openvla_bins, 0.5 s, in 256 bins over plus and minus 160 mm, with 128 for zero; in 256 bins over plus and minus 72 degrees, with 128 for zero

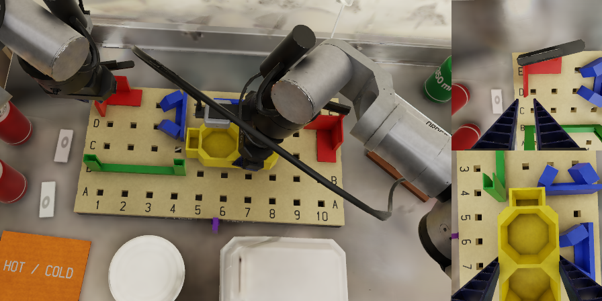R 19 -13 826, -43 30 85, 5 -94 35, 77. L -250 -98 813, -3 13 99, 100 5 2, 24. Camera 857, 3 -34 -94

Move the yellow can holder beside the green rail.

119 139 71 128 128 128 90 128 128 128 128 128 128 59
